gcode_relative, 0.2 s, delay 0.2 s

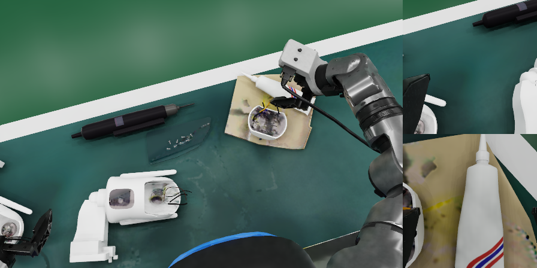R 363 -230 57, 40 46 -79, 76 -65 1, 81. L 227 277 160, 74 -29 -60, -35 -93 2, 82. Camera 109 18 691, 29 -9 -95, -28 -96 0

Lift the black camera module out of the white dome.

T1 G91 G1 X-20.7 Y5.3 Z2.8 A-1.1 B0.7 C2.7 S81.5
